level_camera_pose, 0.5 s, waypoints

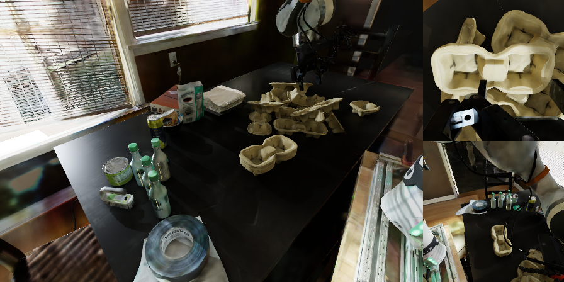R 404 342 847, 26 95 -20, -95 21 -22, 74. Camera 540, -2 58 81, 100 4 0
R601585462526595480405521478074

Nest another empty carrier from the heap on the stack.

R605586468530592477406526479074
